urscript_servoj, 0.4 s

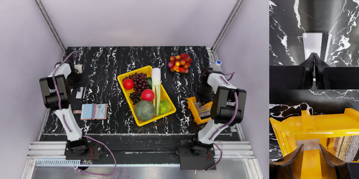R joints -10 100 64 -57 17 64, 262 -373 47, -10 -28 -96, -95 -26 17, 29. L joints 12 117 84 -48 3 13, 375 393 32, 17 -1 -99, -1 -100 1, 0. Camera -172 14 963, 50 1 -86, 0 -100 -1
servoj([-0.1820, 1.7384, 1.1098, -0.9980, 0.2970, 1.1104]) # right
rq_move(171) # right
servoj([0.2157, 2.0395, 1.4649, -0.8322, 0.0477, 0.2265]) # left
rq_move(255) # left

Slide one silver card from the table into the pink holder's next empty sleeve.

servoj([-0.1820, 1.7384, 1.1080, -0.9979, 0.2947, 1.1090]) # right
rq_move(168) # right
servoj([0.2007, 2.0993, 1.4611, -0.7673, 0.0403, 0.2046]) # left
